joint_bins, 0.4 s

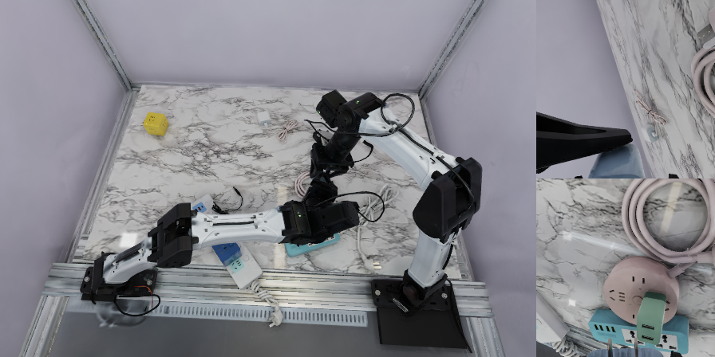R joints 34 112 103 -79 -19 24, 285 -147 158, -16 29 -94, 13 -94 -31, 42. L joints -78 143 126 -33 -58 58, 261 -148 154, 90 -17 -39, -34 27 -90, 46. Camera -114 -29 872, 47 3 -88, 4 -100 -1

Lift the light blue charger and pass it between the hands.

128 128 128 128 128 128 0 130 128 127 130 129 130 127
